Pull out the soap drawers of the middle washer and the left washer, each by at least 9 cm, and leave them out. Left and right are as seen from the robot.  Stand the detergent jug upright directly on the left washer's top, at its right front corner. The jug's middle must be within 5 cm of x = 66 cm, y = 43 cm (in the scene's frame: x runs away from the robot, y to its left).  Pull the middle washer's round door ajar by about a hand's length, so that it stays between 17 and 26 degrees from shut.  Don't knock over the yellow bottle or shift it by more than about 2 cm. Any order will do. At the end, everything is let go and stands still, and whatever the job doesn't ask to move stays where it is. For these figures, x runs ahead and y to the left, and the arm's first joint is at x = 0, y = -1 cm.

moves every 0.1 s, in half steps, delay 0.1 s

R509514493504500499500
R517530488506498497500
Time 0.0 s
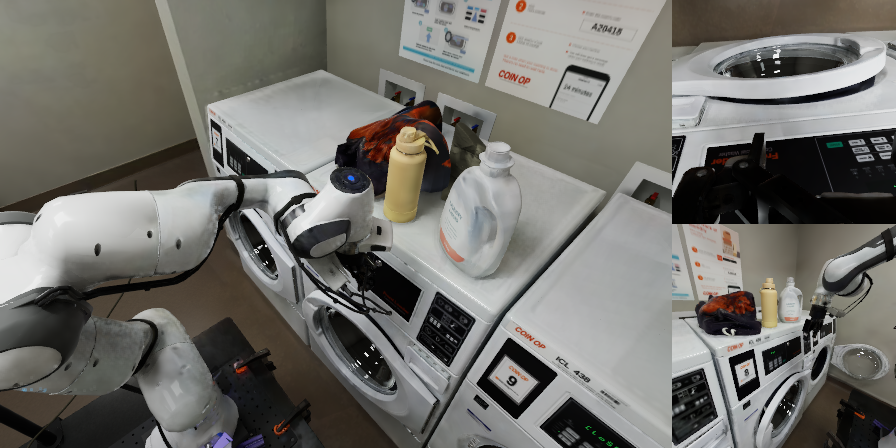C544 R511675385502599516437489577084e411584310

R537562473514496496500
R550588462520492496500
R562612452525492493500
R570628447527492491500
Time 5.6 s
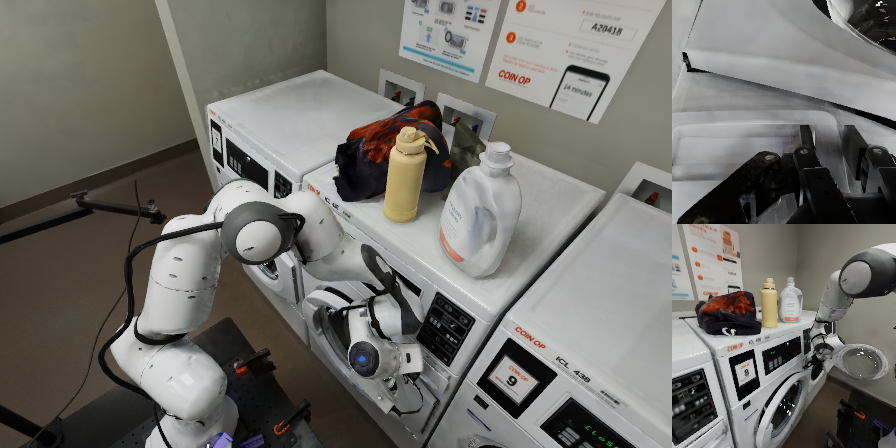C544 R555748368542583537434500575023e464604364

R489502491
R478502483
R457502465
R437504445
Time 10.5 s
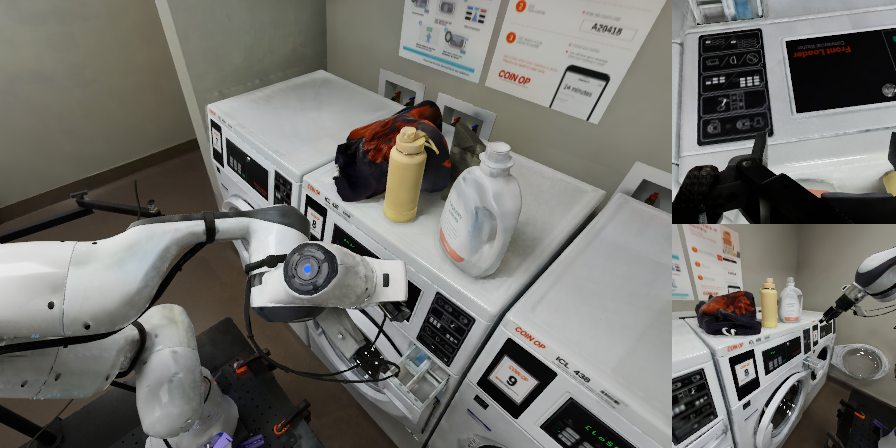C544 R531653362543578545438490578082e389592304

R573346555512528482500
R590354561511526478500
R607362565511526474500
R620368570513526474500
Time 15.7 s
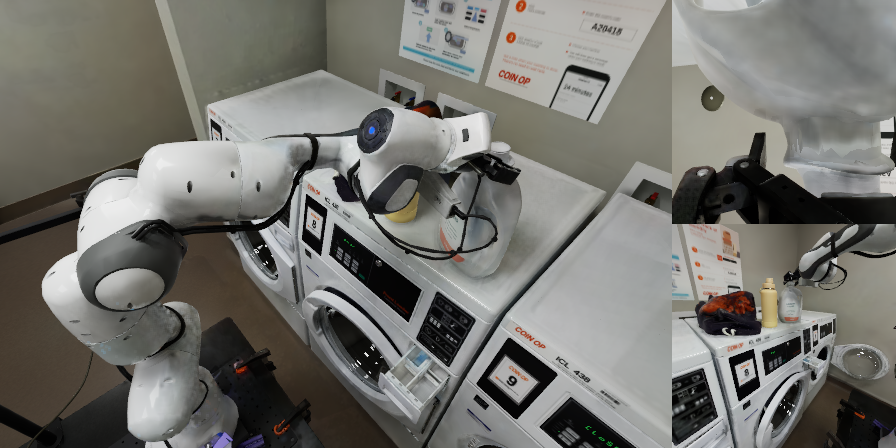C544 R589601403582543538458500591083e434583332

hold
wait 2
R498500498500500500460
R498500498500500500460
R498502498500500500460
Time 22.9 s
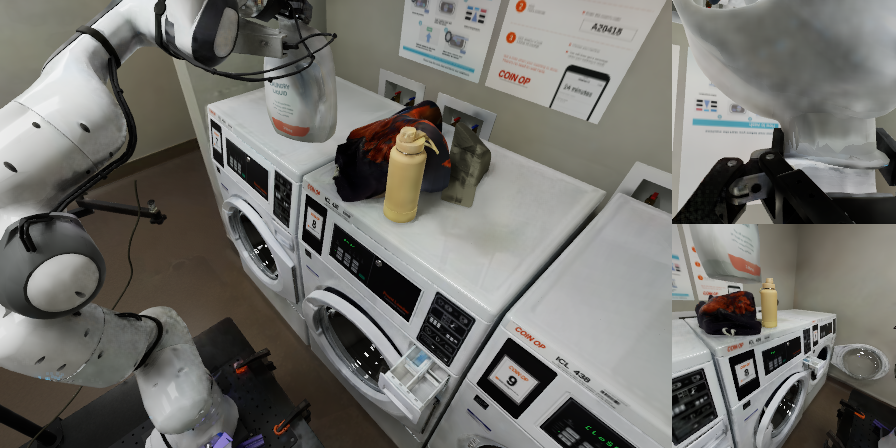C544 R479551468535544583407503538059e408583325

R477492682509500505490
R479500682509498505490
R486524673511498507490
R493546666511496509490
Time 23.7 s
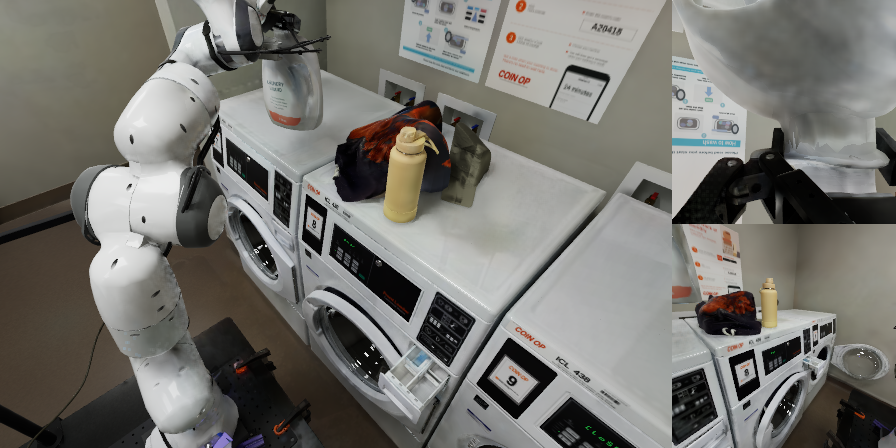C544 R470570514532545583406503534059e435587351

R512626545508502503490
R510606529506504501490
R504572516506504501490
R501548506506504501490
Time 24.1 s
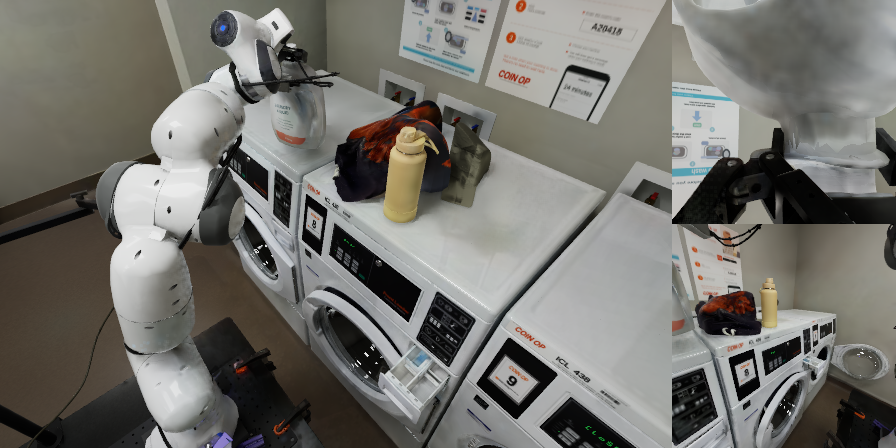C544 R472591522530545584406501533059e440589356

R500534502506504501490
R500530498506504499490
R502530498506504499490
R499532496506504499490
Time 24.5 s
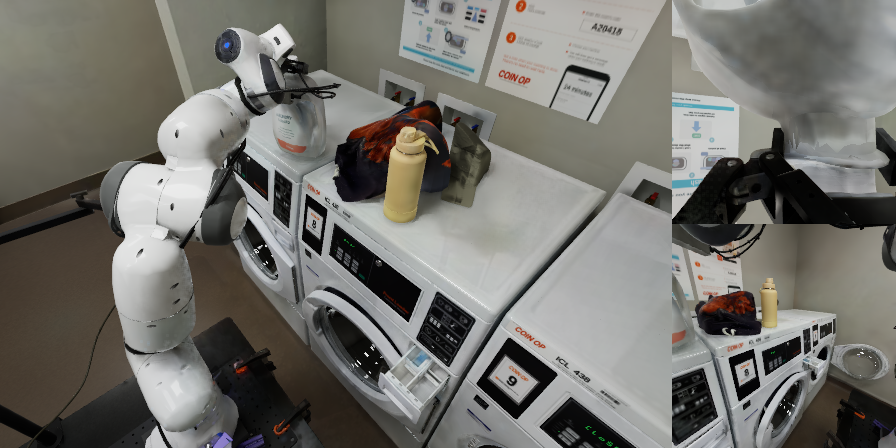C544 R472599523531545584406501534059e440590356

R499520496506502501490
R499508496506502501490
R499504494
R499504494
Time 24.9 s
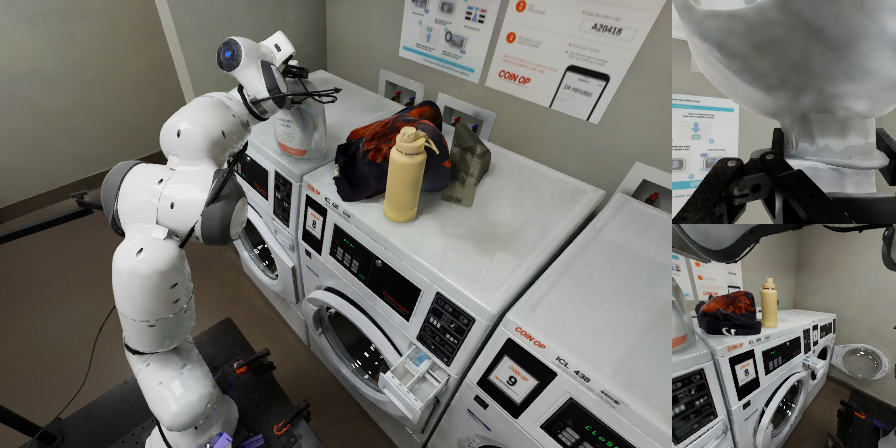C544 R472601524531544585406501534059e440590356

R499504494
R499504494
R499504494
R499504494
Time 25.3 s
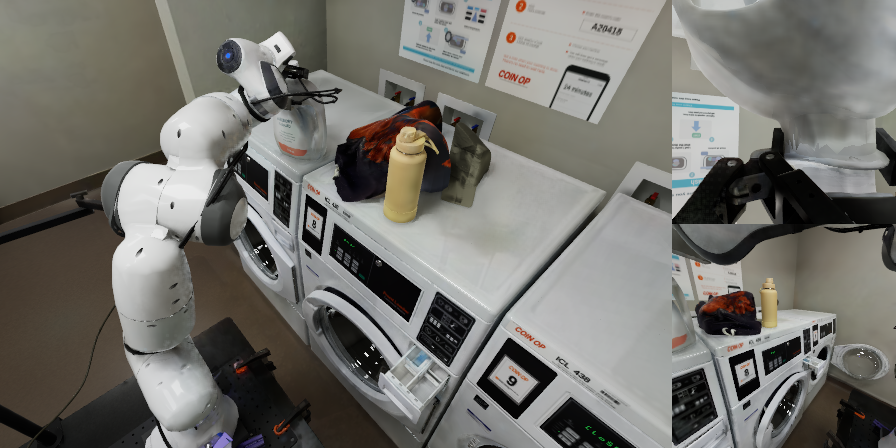C544 R472601524531542585406501534059e440590356

R499506494
R499506496
R498506496
R498508498
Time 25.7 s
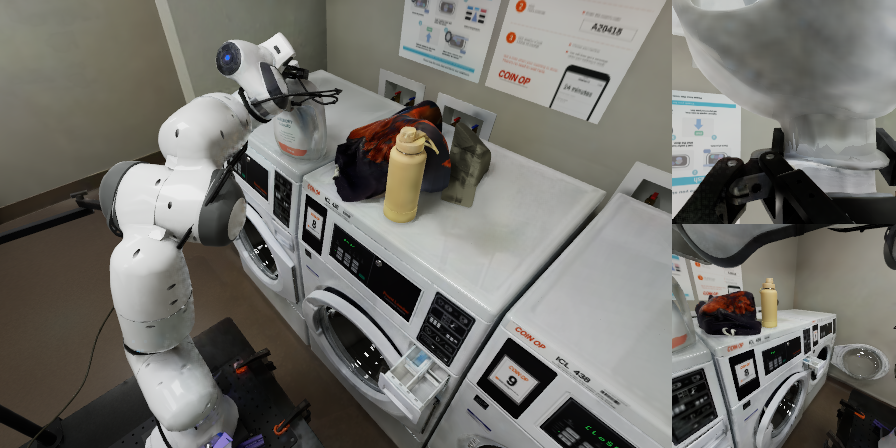C544 R472601523531542585406500534059e440589356

R498508500
R500508500
R500508500
R500508500
R500506500498500502525
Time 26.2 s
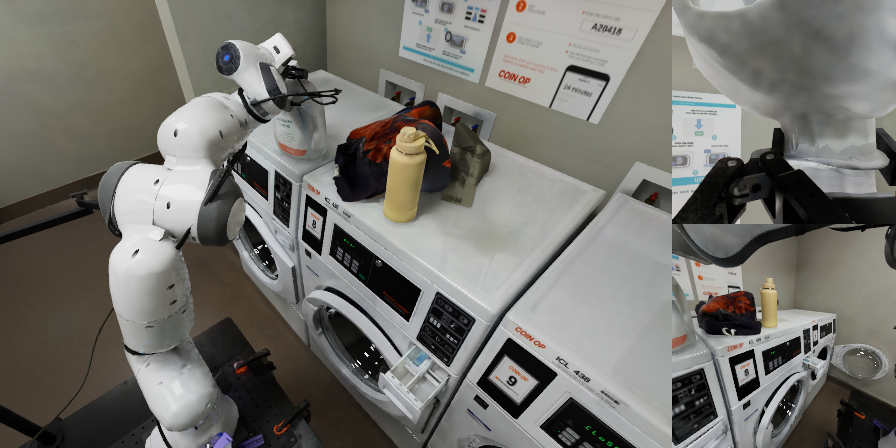C544 R472601523532542585406500535059e440589356

R500506500498500502525
R500506500498500502525
R502502500498500498517
R502494502500500498508
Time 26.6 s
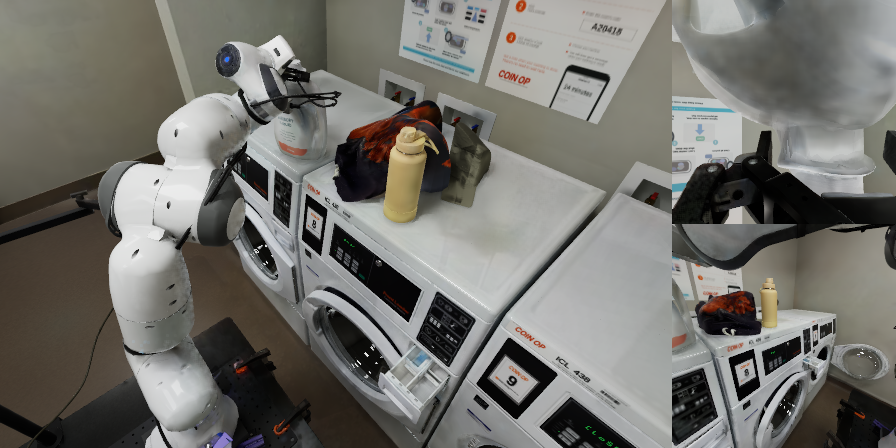C544 R471603523531543585406499535080e440589356

R502492502
R502492502
R502492502
R502492502
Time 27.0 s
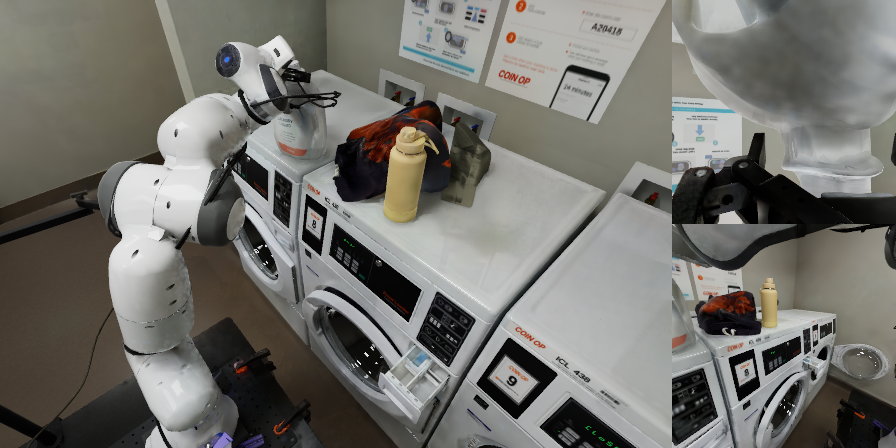C544 R471603523531543585406499535084e440589356

R504494501
R504496501
R502498502
R494494485496498499500
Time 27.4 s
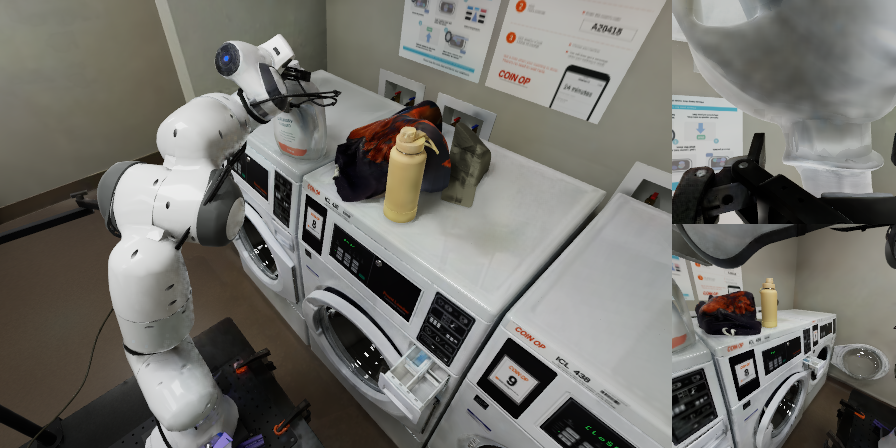C544 R472602522532542585407499535084e439589355

R486488466494498501500
R469474427486498504500
R452468389480500504500
R440492356467502506500
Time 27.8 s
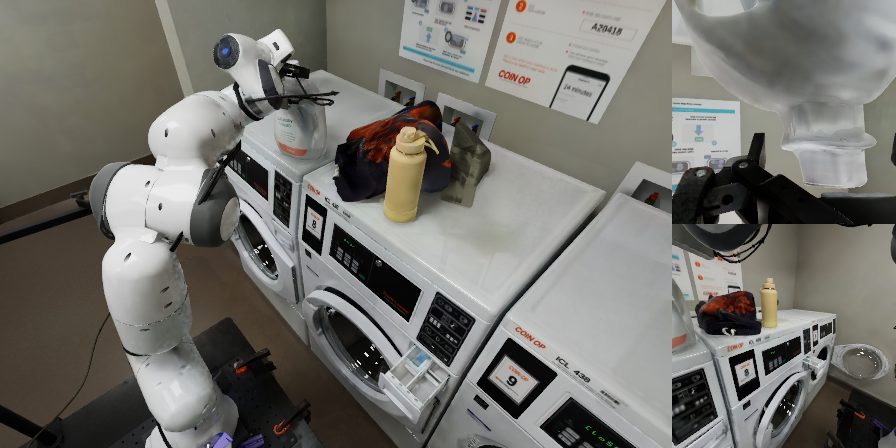C544 R470598519529545584406497534084e436587352

R433522335457506507500
R434572331447508511500
R443606336441510513500
R456636358443512515500
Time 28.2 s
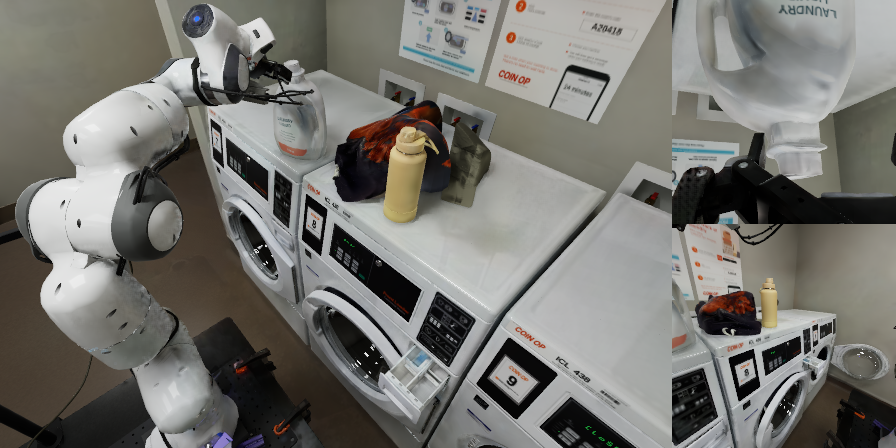C544 R458599499525565572406497535084e420583339

R461652382448512517500
R465668416456512516500
R468678440463514513500
R471684465471518512500
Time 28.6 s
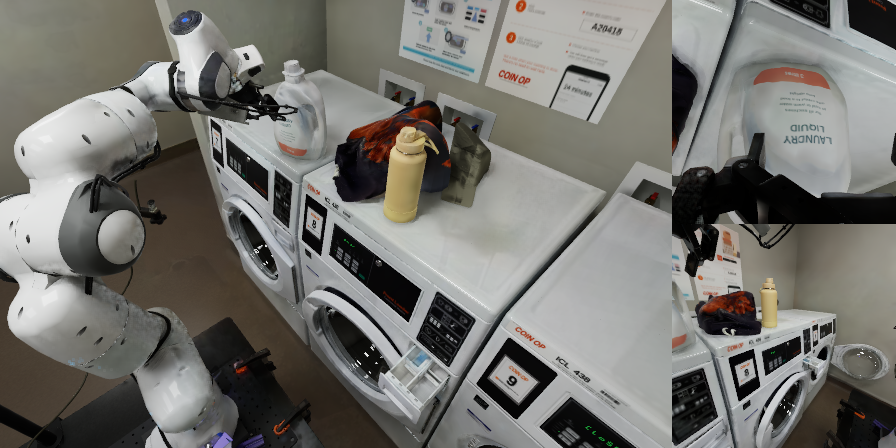C544 R450620482522584550408501540084e412583333

R472688483477520507500
R478686499480520504500
R484684514486520502500
R487682526490520501500
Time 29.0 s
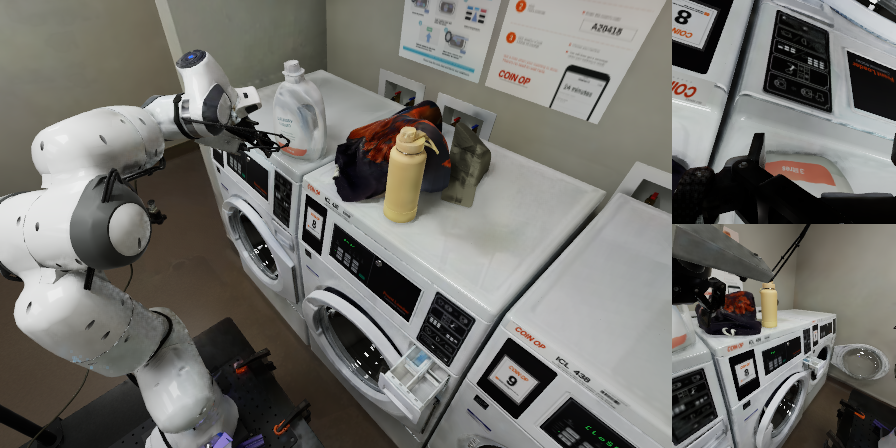C544 R444650477522592534412504547084e415583337

R486682530492520503500
R480682537495520505500
R477682539497518506500
R472682546503518506500
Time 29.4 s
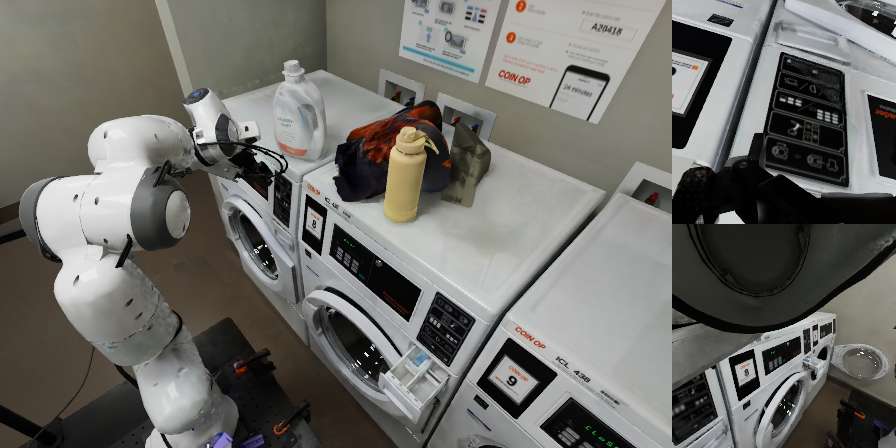C544 R443673478527593525417510555084e424584345

R466686551505518507500
R462686553511518505500
R461686557515518504500e560574621
R464682563522518501500e538582622
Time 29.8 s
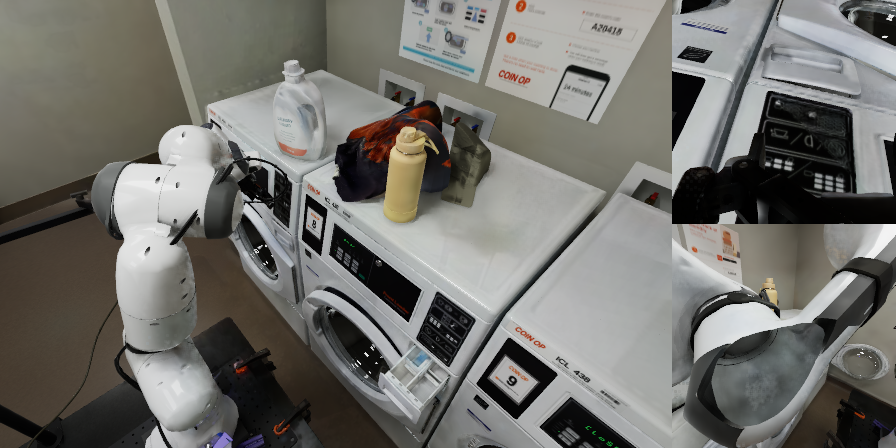C544 R441700481531592522422511562084e438591360

R464680567526520499500
R466668567530520496500
R468658567532518496500
R469624558528514498500
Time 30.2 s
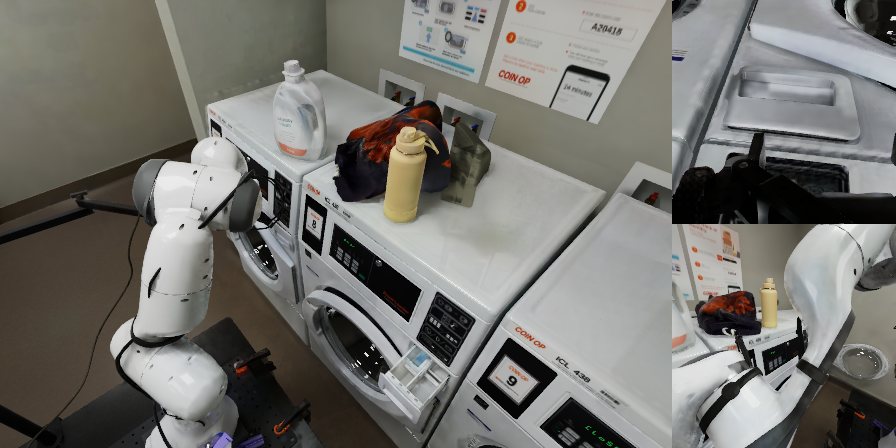C544 R438728488539587529431507572084e441603377

R472596550522510501500
R477556539515504504500
R481530529511502505500
R482514520509500505500
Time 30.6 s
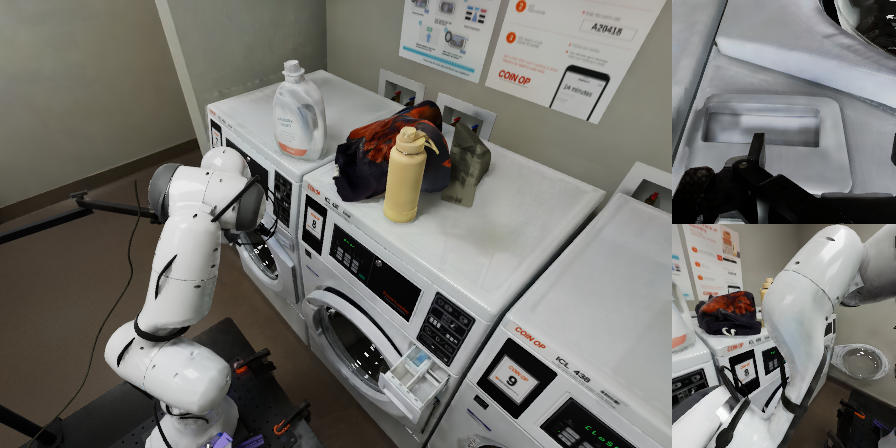C544 R437739493543584533434504575084e440611385

R484508514507500505500
R481510508505498505500
R481512506505498505500
R480512504503498506500
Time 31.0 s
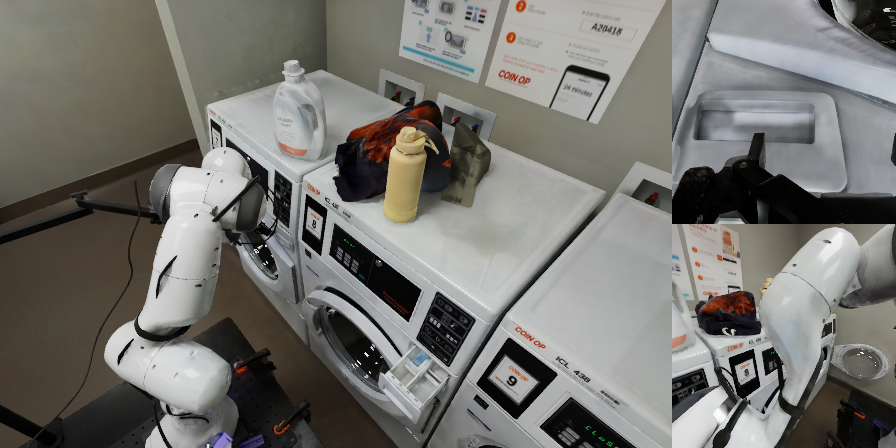C544 R437739494543583535434502575084e440611386

R486512504
R492508503
R498502502
hold
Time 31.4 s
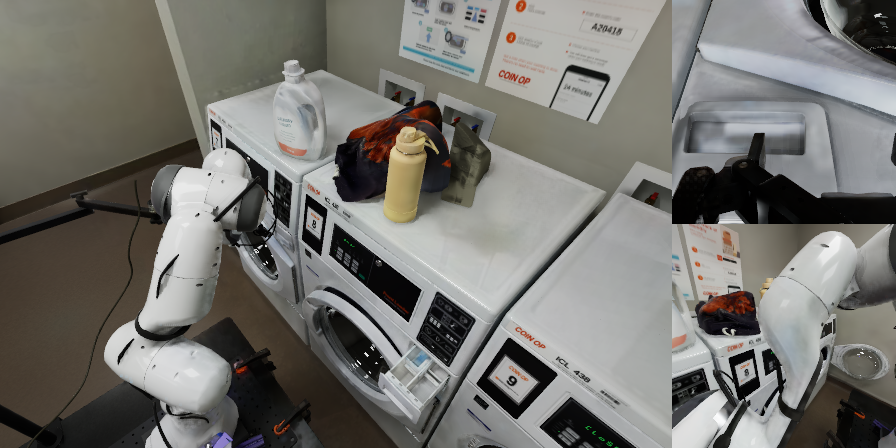C544 R435740494541584536434500575084e440612387

hold
hold
hold
hold
R504508501500500500460
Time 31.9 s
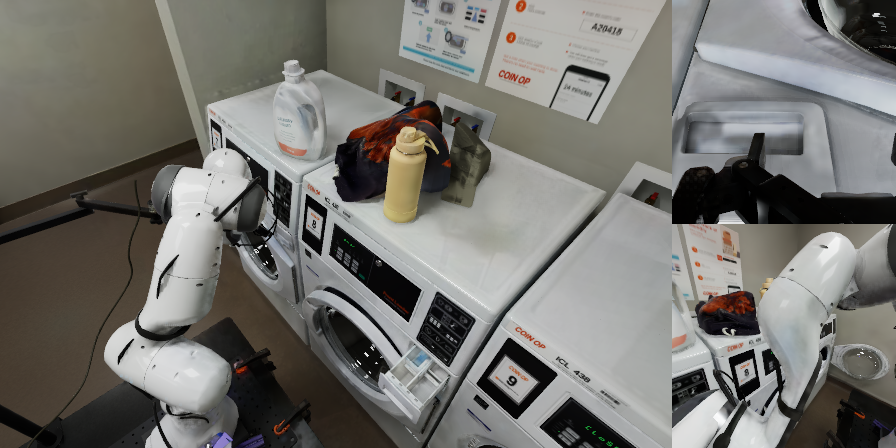C544 R435740495540584536434500575084e440613387

R508518503500500500460
R515530508500500500460
R518538514500500500468
R519540520500500500477
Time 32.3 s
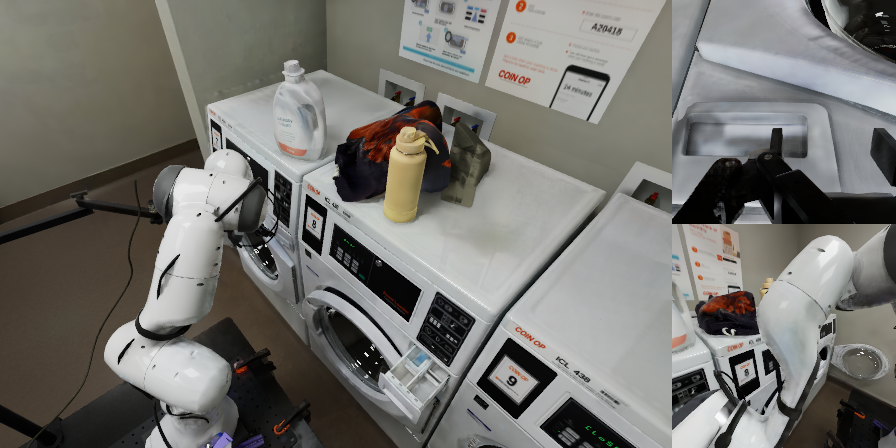C544 R436742495541584536434500575056e441614387

R519540524500500500487
R517534524
R513528525
R508518519
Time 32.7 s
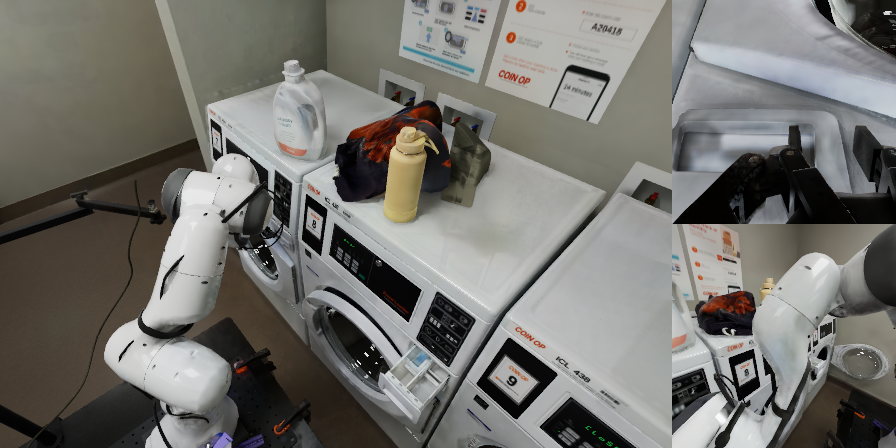C544 R440748497541584536434500575038e442618390

R502510514
R499506508
R497502506
R499502504
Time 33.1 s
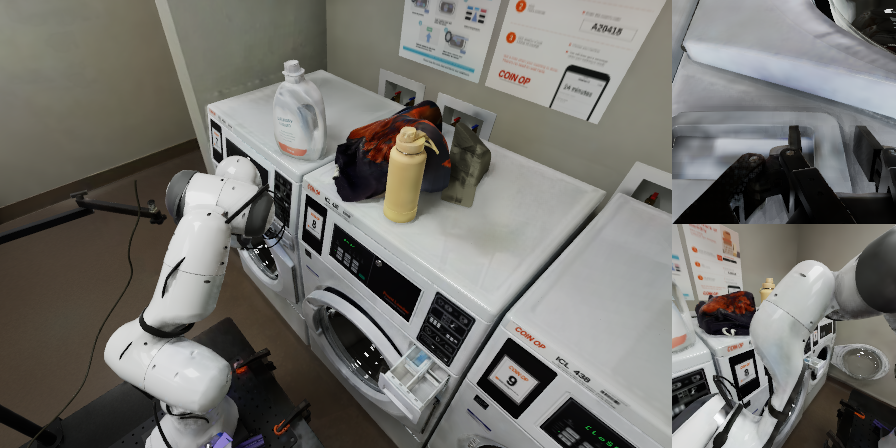C544 R440749499541584536434500575038e443620391

R498502502
hold
hold
R500502500500500500462
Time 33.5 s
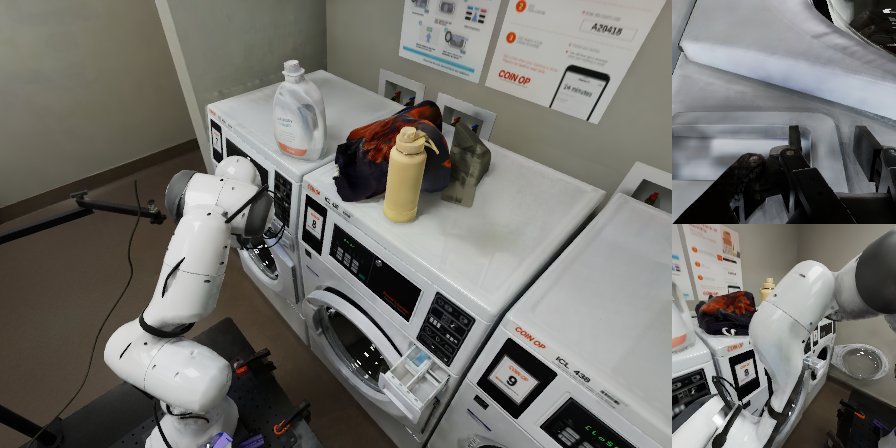C544 R440749499541584536434500575038e443620391

R502500500500500500462
R500500500500500500466
R500500500500500500475
R498500502500500500479
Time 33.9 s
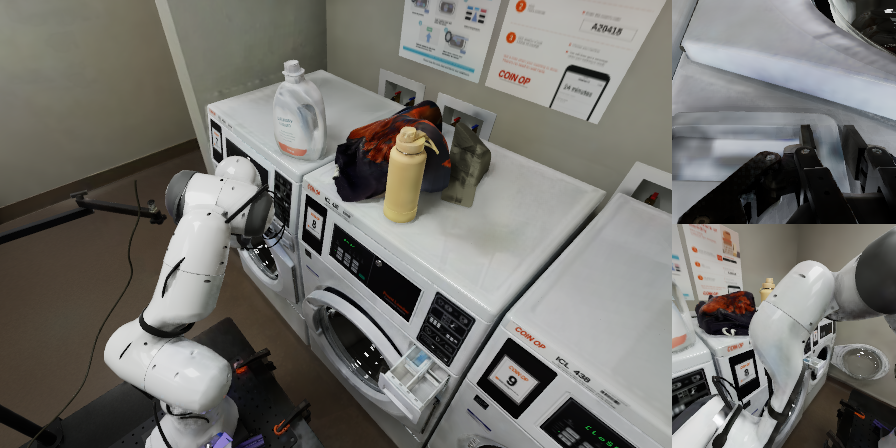C544 R440749499541584536434500575022e442620391

R498500502500500500479
R498500502500500500479
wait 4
R489500493
R478500485
R455500465
R435500448
R412500426
R396500414
R392500411
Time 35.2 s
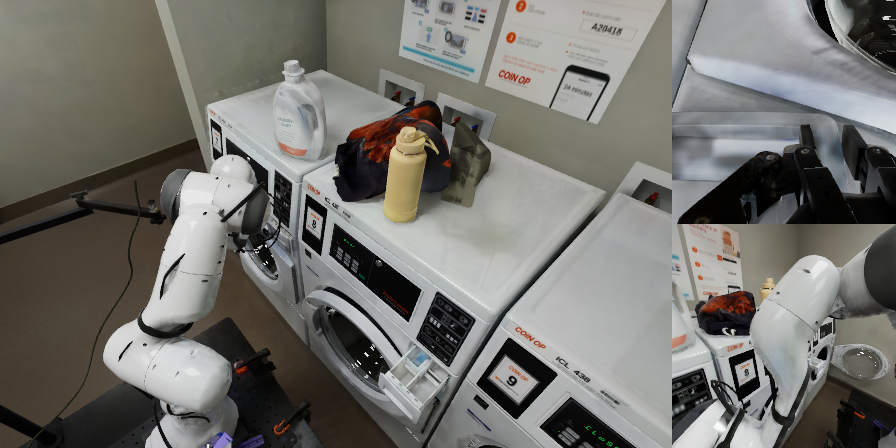C544 R434749494542583536434501575022e440617390

R396498414
R412498426
R426498441
R446498456
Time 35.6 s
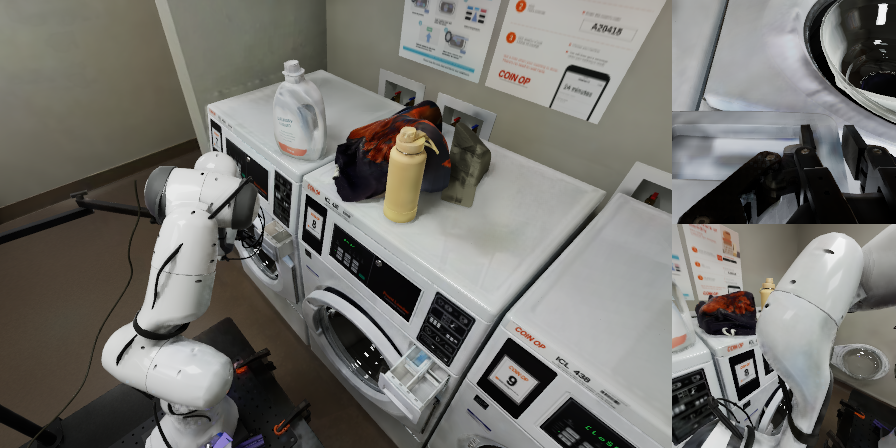C544 R425749486542583535434501575022e436613389

R460498469
R469498478
R473498481
R473498481
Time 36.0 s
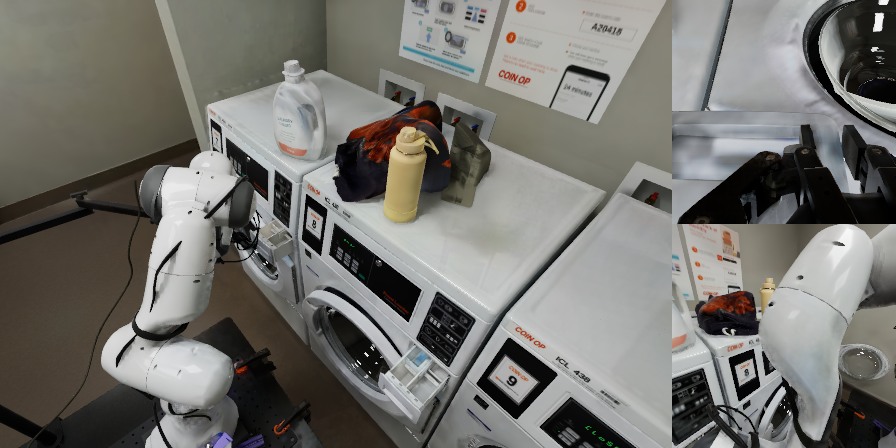C544 R422749484542583535434501575022e435612388

R473498481
R473498481
R473498481
R473498481
R473498481
R473498481
R473498481
R473498481
R466498474
R460498469
R453498464
R451498462
R457498465
R464498472
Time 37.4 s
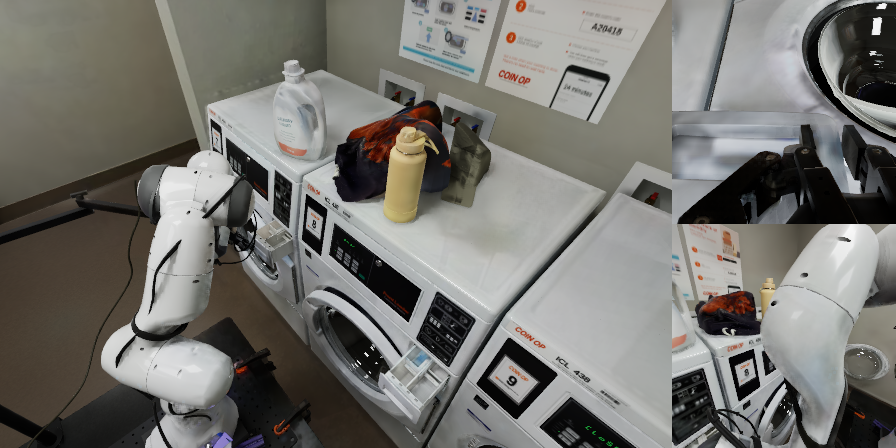C544 R420749482542583535434501575022e434612388

R469498478
R473498479
R473498481
R473498481
R473498481
R473498481
R473498481
R473498481
R473498481
R473498481
R473498481
R459498465493498511520
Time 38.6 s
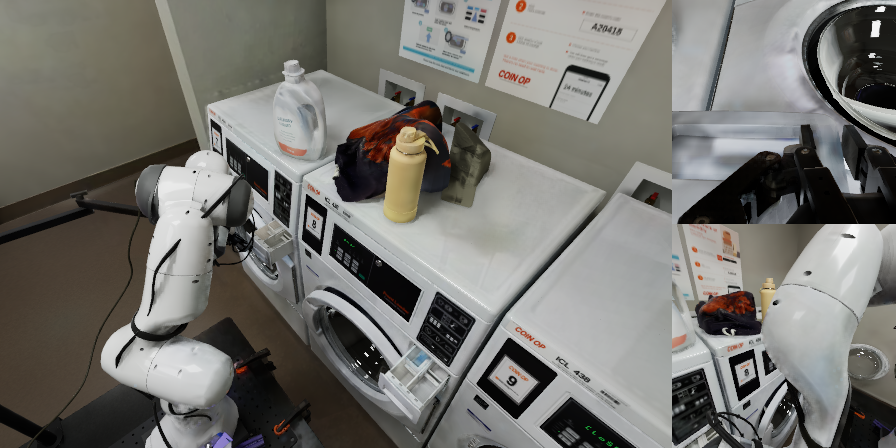C544 R419749481542583535434501575022e433611387

R443498449486498520520
R450496424479500523521
R474490403474500521513
R537482378473502509506
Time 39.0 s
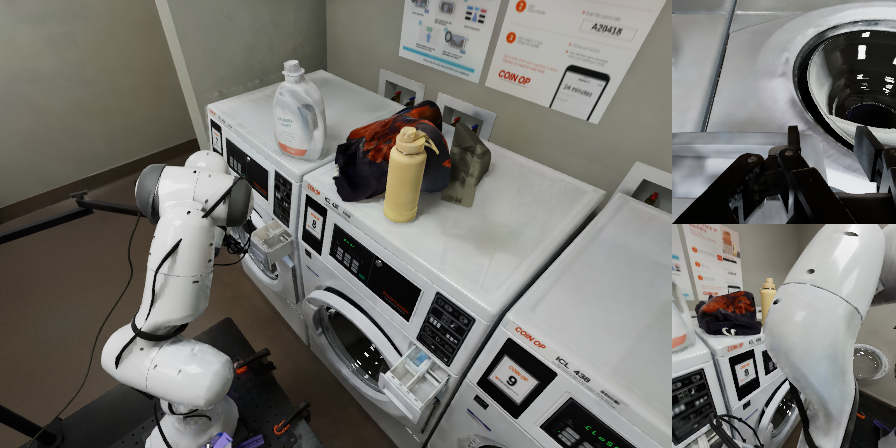C544 R411750476534589530434500575043e435610386

R585476358474502501500
R617472338473502495500
R627468325473502491500
R635466322468492486507
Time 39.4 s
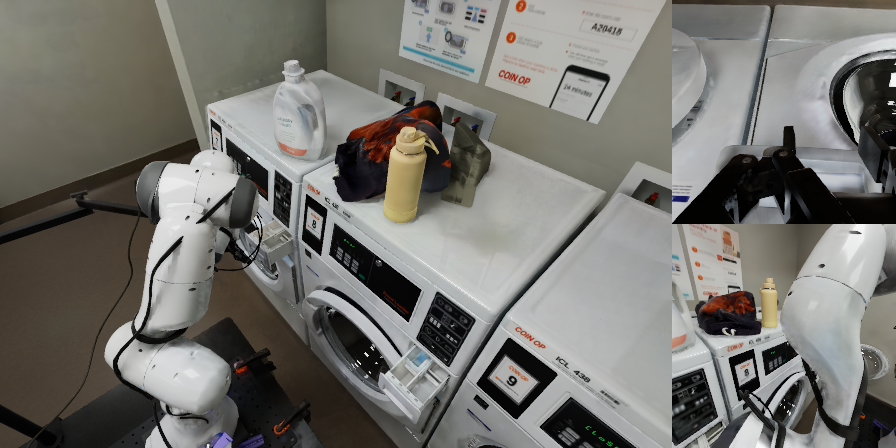C544 R422750464533592521434507575045e438605381

R637468325466482482507
R638474350459460479510
R637480372455442475505
R630488399452430474509
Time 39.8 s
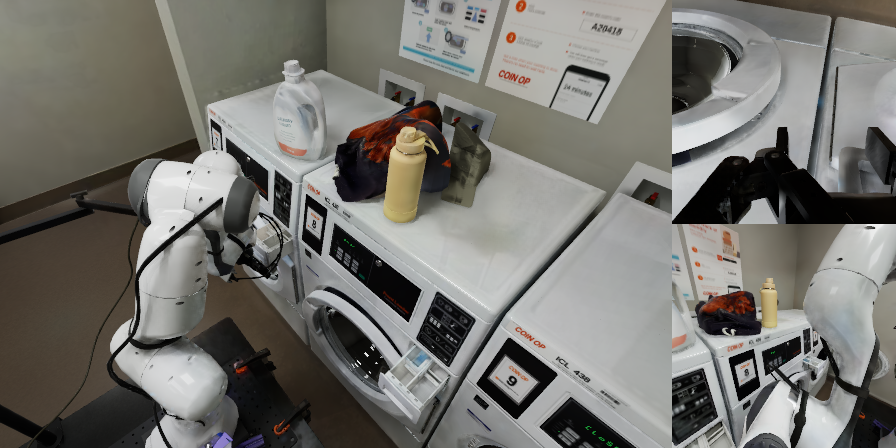C544 R441748445539591510426525563056e442598371

R623492418452422474505
R618496429452418472508
R617498435450418472505
R617498437450418470509
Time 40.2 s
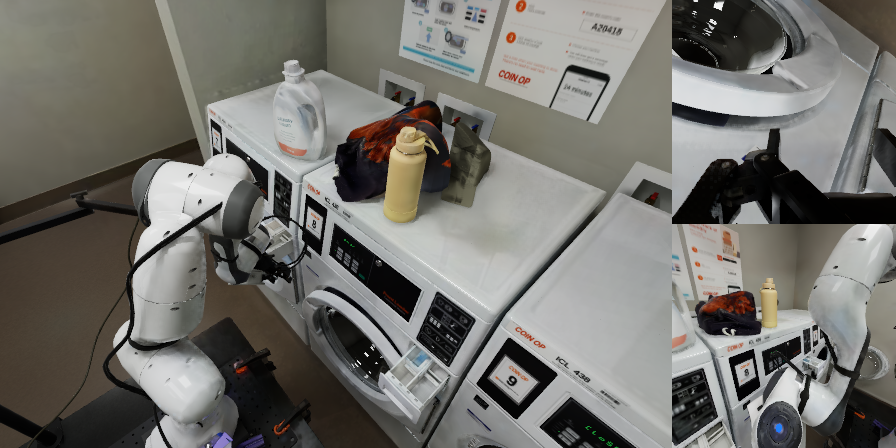C544 R459749437547588507413544523066e445597367

R617498437450418470505e510492483
R615502439448418470508e512496484
R613504439448418472505
R602504445450422474509
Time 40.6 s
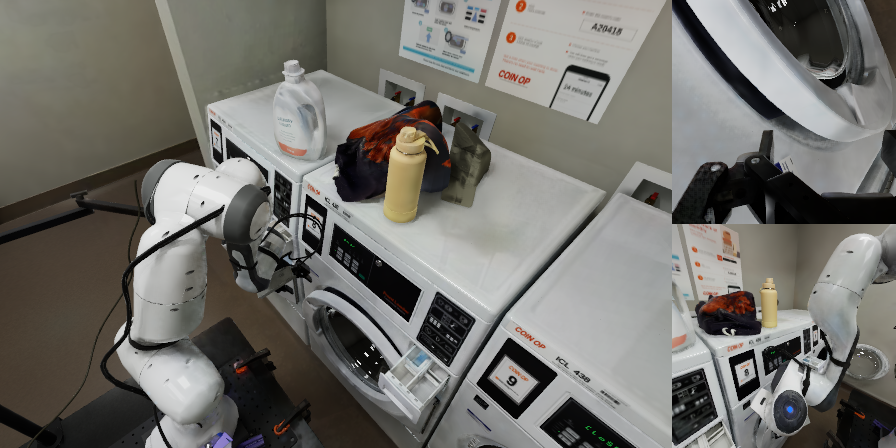C544 R479749432557582510424557468078e448597366

R592506448453426476500
R571506455462442483505
R554506461470456488500
R528504470481474494500
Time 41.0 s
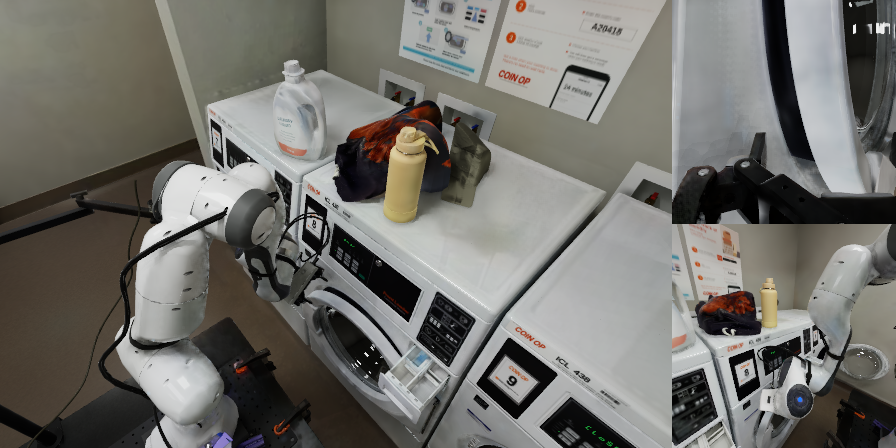C544 R491750428562577513445555437083e451598366

R511502478490486497500
R502500484494494501500
R500498484
R500498484
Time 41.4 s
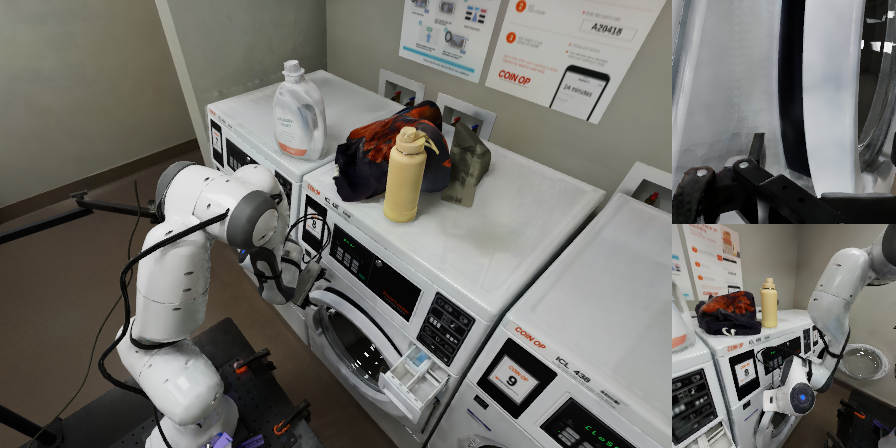C544 R494751427563576514452553430083e452598366

R500498484
R500498484
R500498484
R498498486
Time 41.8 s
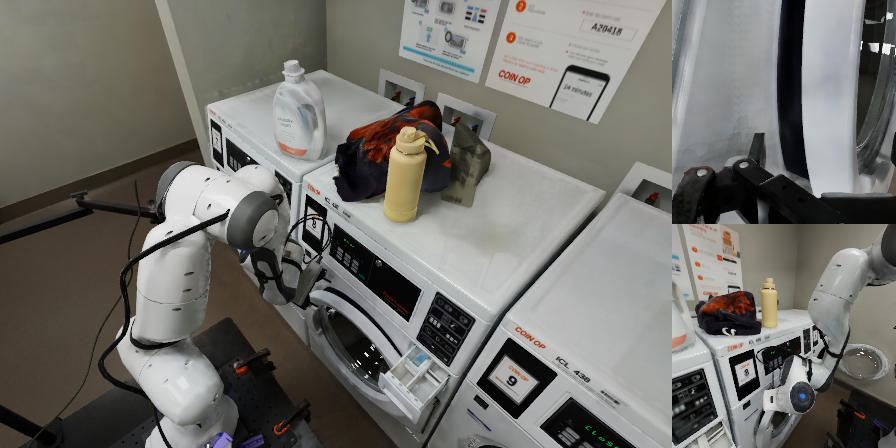C544 R494751426562577514452552429083e452598365

R497496492
R496494497
R496492501
R498492500
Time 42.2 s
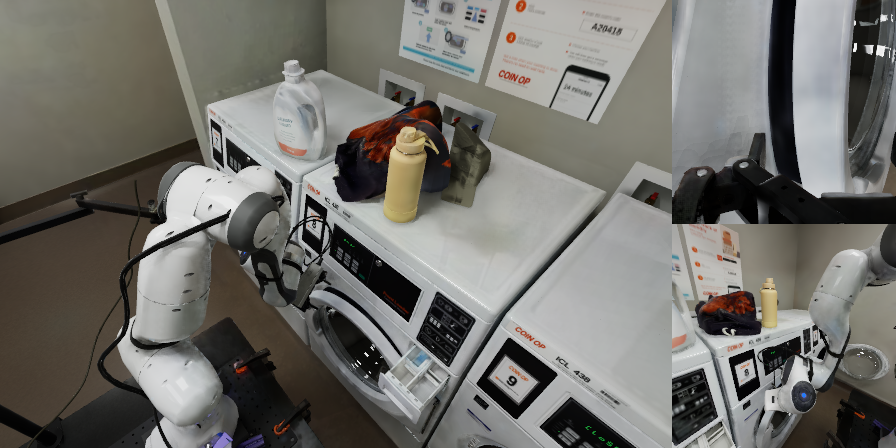C544 R494752425562578513451551429083e453598365

R500492500
R502494500
hold
hold
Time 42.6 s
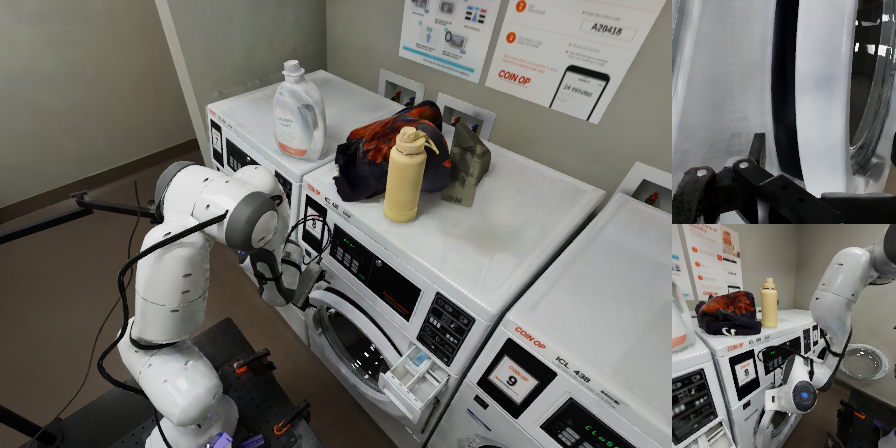C544 R493750425562577514452551429083e452598364

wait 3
R506514499
R510526497
R516544496
R522560495
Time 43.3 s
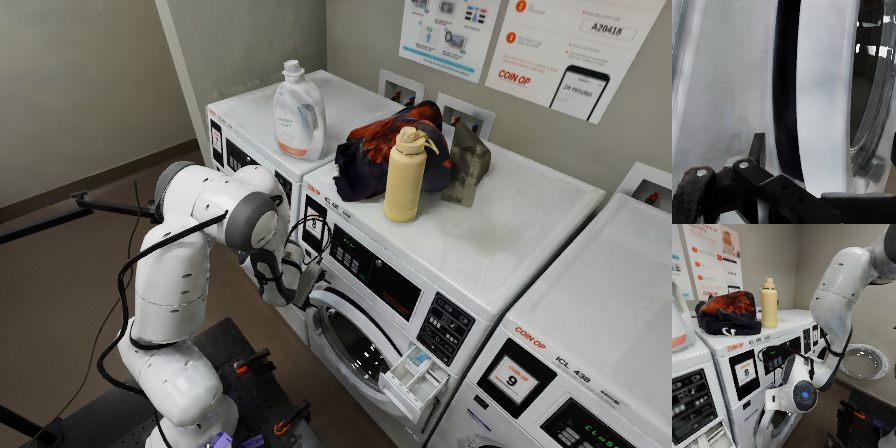C544 R494751424562577514452551429083e452598365

R524566497
R524566501
R521560503
R519554504
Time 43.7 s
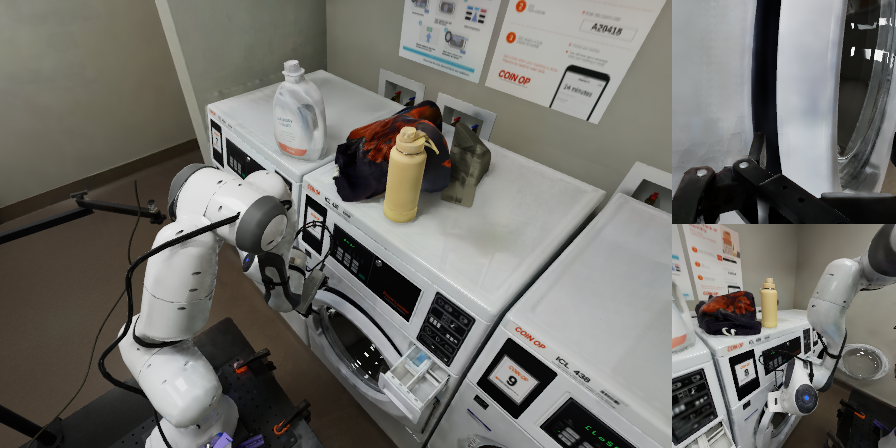C544 R496757422562577514453551428083e456601367

R515542506
R513530508
R500524498498502502500
R486522484495502507500
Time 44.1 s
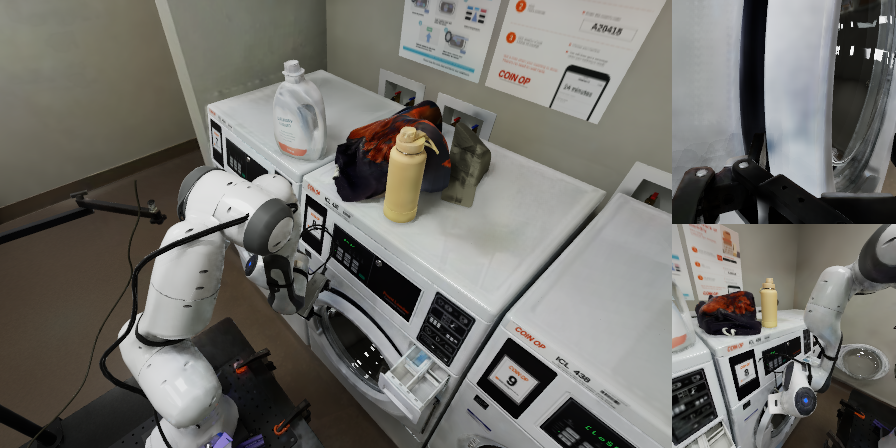C544 R497760422562577514453551428084e458604369

R467522462488502514500
R446520442480500521500
R427516418473500528500
R415516402470498532500
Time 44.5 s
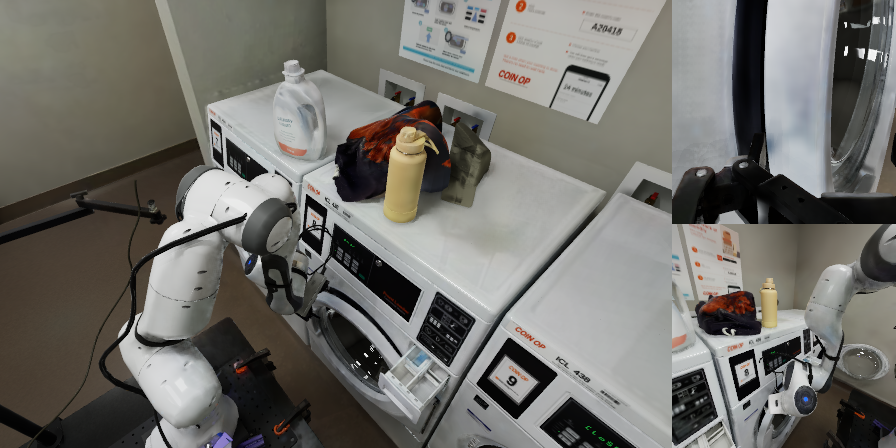C544 R494760420559580511452547426084e457602368

R412514392468498534500
R415514388466498533500
R424514395468498530500
R435514401469500528500
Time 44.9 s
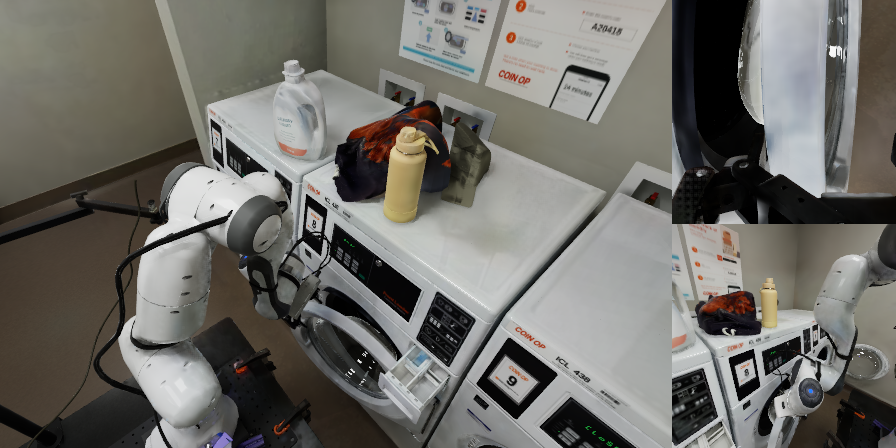C544 R483758407548588500448528419084e453597362

R447514416475500523500
R459514429478502521500
R468502452484502516500
R474488471488502514500
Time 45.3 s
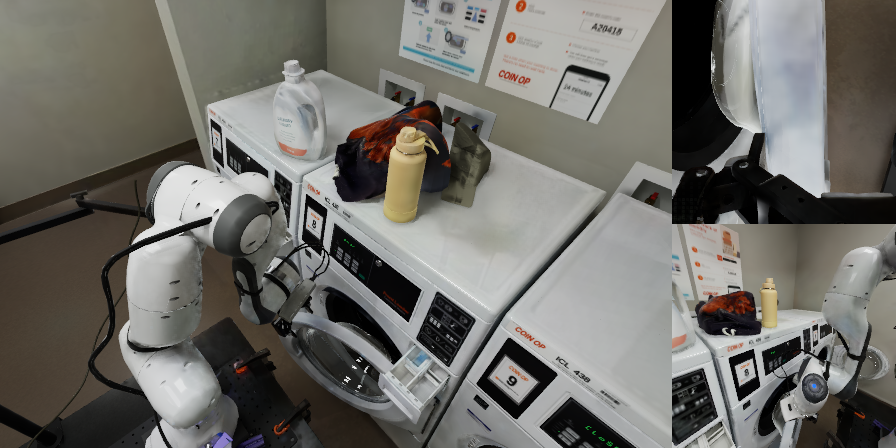C544 R477757399542591493448517417084e451594359

R479464495493502509500
R484438514497502506500
R490420532
R497412539
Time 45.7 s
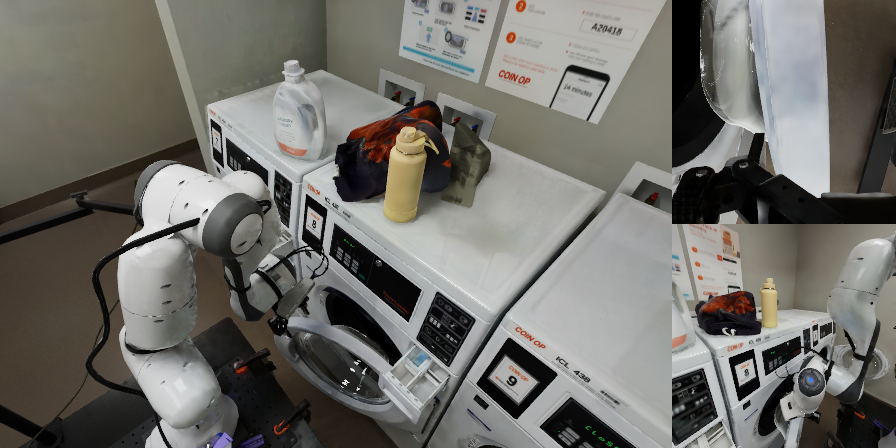C544 R474753399537592488446511417084e447591356

R502424530
R504440520
R505462505
R504480498
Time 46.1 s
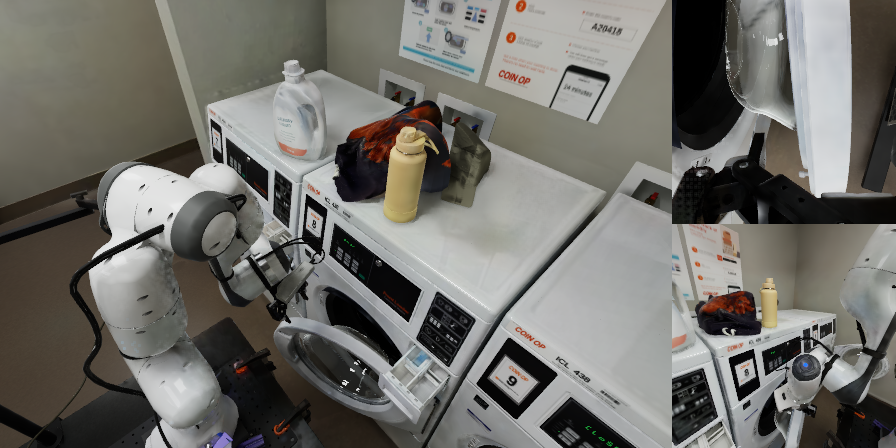C544 R474743404537592490446512417084e439587349

R501492496
R501496496
R501498496
R502498498
